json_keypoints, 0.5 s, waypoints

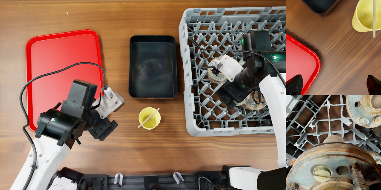R 276 -257 199, 10 -1 -99, 67 -74 8, 93. L 206 138 175, 26 -31 -91, -76 -65 1, 76. Camera 42 30 909, 30 -1 -95, -3 -100 0
{"right": {"points": [264.3, -255.9, 318.8, 238.6, -215.4, 195.2, 314.2, -299.1, 203.7]}, "left": {"points": [175.0, 175.4, 284.8, 169.6, 107.0, 175.4, 242.3, 169.1, 174.7]}}

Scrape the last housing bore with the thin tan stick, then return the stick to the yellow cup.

{"right": {"points": [277.2, -256.2, 298.1, 255.6, -230.5, 177.3, 304.3, -284.1, 178.9]}, "left": {"points": [175.1, 175.4, 284.7, 169.5, 106.8, 175.3, 242.5, 169.2, 174.6]}}
